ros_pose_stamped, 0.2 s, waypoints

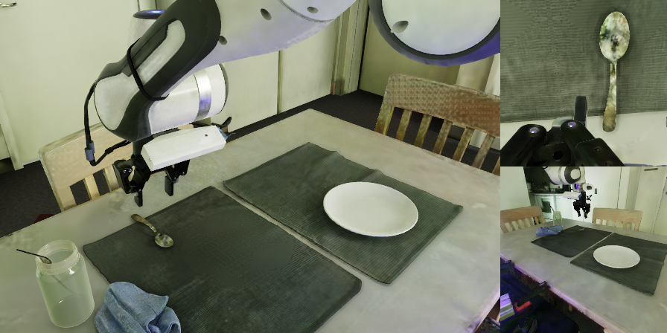R 742 120 107, 17 3 -98, 9 99 4, 60. Camera 130 456 565, 62 -60 -50, -69 -72 0
pose: {position: {x: 0.7421, y: 0.1198, z: 0.1073}, orientation: {x: 0.049, y: 0.995, z: 0.018, w: 0.086}}
gripper: {position: 0.0597}

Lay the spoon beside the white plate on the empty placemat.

pose: {position: {x: 0.7561, y: 0.1205, z: 0.0849}, orientation: {x: 0.037, y: 0.995, z: 0.017, w: 0.089}}
gripper: {position: 0.0589}
